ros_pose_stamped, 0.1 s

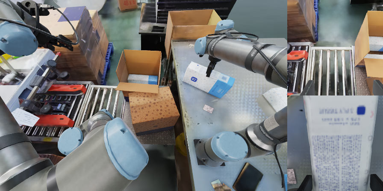R 489 -426 475, -10 -14 -99, 83 -56 0, 87. L 372 404 759, 50 0 -87, -1 -100 -1, 87. Camera -106 -8 1102, 54 5 -84, 3 -100 -4
right_pose: {position: {x: 0.4889, y: -0.4264, z: 0.4753}, orientation: {x: 0.879, y: 0.469, z: -0.076, w: 0.041}}
right_gripper: {position: 0.0872}
left_pose: {position: {x: 0.3715, y: 0.4044, z: 0.7594}, orientation: {x: -0.966, y: 0.006, z: -0.259, w: 0.003}}
left_gripper: {position: 0.0868}

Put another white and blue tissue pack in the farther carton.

right_pose: {position: {x: 0.4888, y: -0.4264, z: 0.4661}, orientation: {x: 0.879, y: 0.469, z: -0.076, w: 0.041}}
right_gripper: {position: 0.0876}
left_pose: {position: {x: 0.3716, y: 0.4044, z: 0.7594}, orientation: {x: -0.966, y: 0.006, z: -0.259, w: 0.003}}
left_gripper: {position: 0.0873}
